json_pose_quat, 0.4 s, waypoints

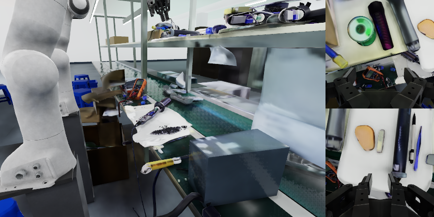R 595 78 558, 33 7 -94, 21 -98 0, 29. L 629 350 616, 23 -6 -97, -27 -96 0, 85. Camera 147 -904 399, 38 86 -34, 91 -41 0
{"right": {"position": [0.595, 0.078, 0.558], "rotation": [0.017, -0.980, -0.106, -0.170], "gripper": 0.029}, "left": {"position": [0.629, 0.350, 0.616], "rotation": [0.016, 0.984, -0.133, 0.121], "gripper": 0.085}}

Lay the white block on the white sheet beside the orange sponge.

{"right": {"position": [0.596, 0.079, 0.559], "rotation": [0.018, -0.979, -0.106, -0.172], "gripper": 0.069}, "left": {"rotation": [0.016, 0.984, -0.132, 0.121]}}
